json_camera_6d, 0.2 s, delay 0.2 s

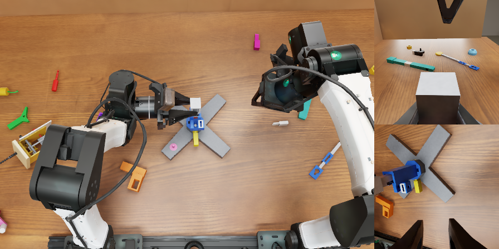R 172 -52 748, -40 21 89, 91 20 36, 24. L 13 -43 812, 100 -1 8, 3 95 -32, 28. Camera 913, 0 -34 -94
{"right": {"position": [0.172, -0.052, 0.748], "rotation": [0.102, -0.958, 0.267, 0.910, 0.198, 0.364], "gripper": 0.024}, "left": {"position": [0.013, -0.043, 0.812], "rotation": [0.073, -0.317, -0.946, 0.032, 0.949, -0.315], "gripper": 0.028}}

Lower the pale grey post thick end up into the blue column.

{"right": {"position": [0.172, -0.052, 0.748], "rotation": [0.101, -0.959, 0.266, 0.910, 0.197, 0.365], "gripper": 0.024}, "left": {"position": [0.014, -0.039, 0.822], "rotation": [0.120, -0.323, -0.939, 0.042, 0.946, -0.320], "gripper": 0.000}}
